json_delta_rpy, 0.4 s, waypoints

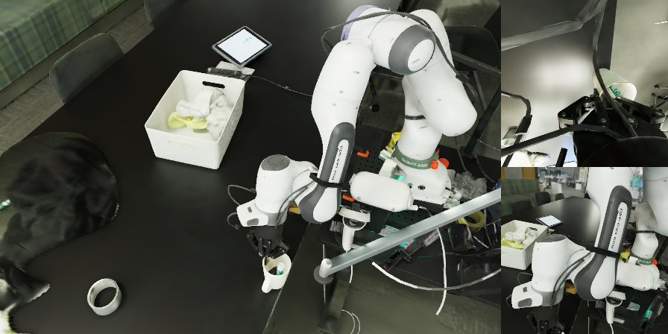R 287 491 93, -7 25 -97, -99 6 9, 6. Camera 77 1009 1126, 30 -60 -75, -89 -45 0

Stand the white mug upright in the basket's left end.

{"arm": {"position": {"x": 4.8, "y": -3.3, "z": 32.1}, "rotation": {"roll": 0.0, "pitch": 0.0, "yaw": -0.6}, "grip": 0.00}}
